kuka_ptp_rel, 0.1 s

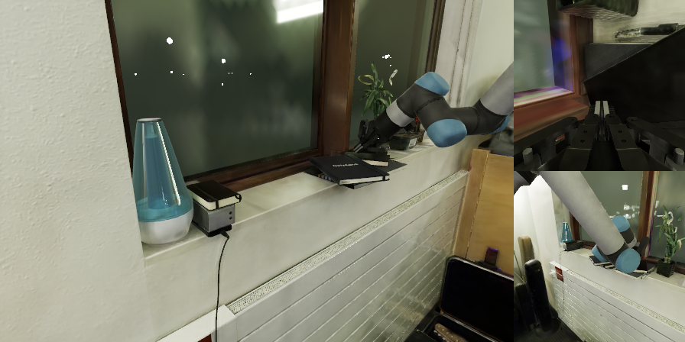R joints -205 -47 100 -185 -72 71, 771 -135 57, 70 0 -71, -71 0 -70, 1. Camera 239 743 288, 74 -60 -30, -64 -77 -2

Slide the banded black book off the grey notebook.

PTP_REL {A1 0.02, A2 0.14, A3 -0.09, A4 -0.06, A5 -0.02, A6 0.02}
GRIP(0.4)
